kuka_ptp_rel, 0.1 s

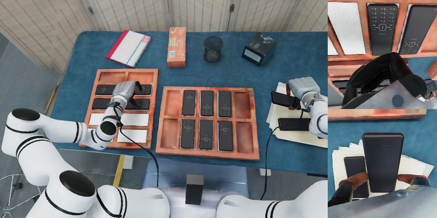R joints 53 -69 -8 -89 -26 48 -33, 444 -374 81, -4 11 -99, 100 -2 -5, 54, tips -6 85 130, -14 134 147, -18 83 83, -33 84 73, -48 86 62. L joints -38 -81 -19 -103 25 61 38, 433 242 101, 10 -47 -88, 99 6 9, 66, tips 12 82 131, 27 137 147, 33 80 94, 46 78 77, 62 74 66. Camera 3 2 889, 43 15 -89, 9 -99 -12

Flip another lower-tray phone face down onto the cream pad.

R: PTP_REL {A1 -0.01, A2 -1.63, A3 -1.22, A4 1.91, A5 0.54, A6 1.37, A7 -2.07}
R: GRIP(32.8)
L: PTP_REL {A1 -1.16, A2 -0.11, A3 0.90, A4 1.17, A5 -1.77, A6 0.37, A7 1.92}
L: GRIP(71.7)
